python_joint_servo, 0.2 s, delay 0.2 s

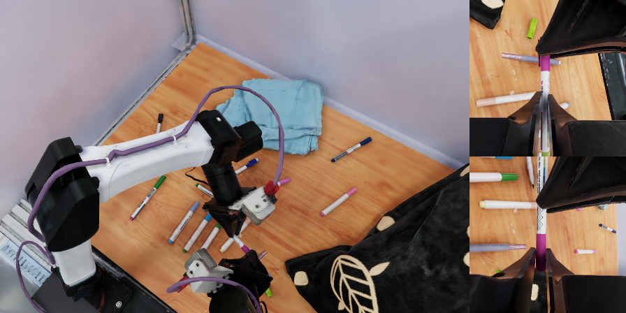R joints 67 86 45 6 20 -39, 229 26 122, 61 57 -55, 74 -16 66, 11. L joints -23 112 88 -76 52 78, 254 77 127, -42 -68 -60, -90 25 34, 9. Camera 148 2 772, 36 24 -90, 54 -84 -1
right.servo_j([1.162, 1.509, 0.792, 0.103, 0.356, -0.673])
right.gripper.move(0.011)
left.servo_j([-0.394, 1.957, 1.537, -1.327, 0.899, 1.369])
left.gripper.move(0.009)

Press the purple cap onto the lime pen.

right.servo_j([1.165, 1.509, 0.793, 0.103, 0.368, -0.670])
right.gripper.move(0.032)
left.servo_j([-0.392, 1.957, 1.537, -1.329, 0.906, 1.370])
left.gripper.move(0.000)
